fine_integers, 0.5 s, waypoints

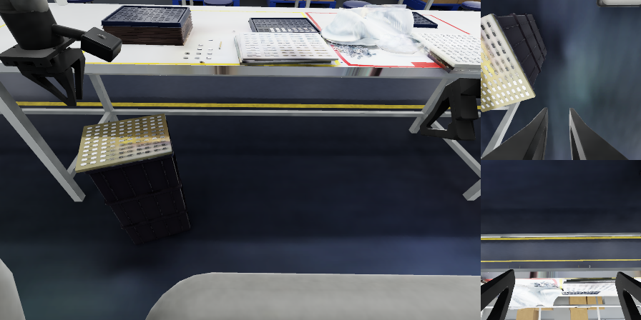R 321 -246 107, 56 3 -83, -1 100 3, 89. L 430 348 78, 1 0 -100, -100 1 -1, 19. Base. Camera 62 59 302, 70 -1 -71, 0 -100 2
32073,-24563,10679,6,25477,376,8946,42980,34847,7802,-22007,22295,-71,1890,0,0,0

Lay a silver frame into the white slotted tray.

32073,-24562,10682,25,25459,382,8914,42981,34828,7801,-21982,22296,-93,1967,2183,-1140,0
